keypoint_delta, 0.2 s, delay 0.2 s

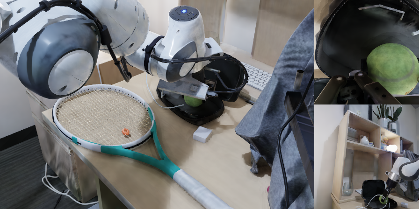R 117 567 891, 16 91 37, -91 -1 41, 62. Camera 604, 0 55 83, 100 0 0

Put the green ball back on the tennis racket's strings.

R496449492462501516535501483
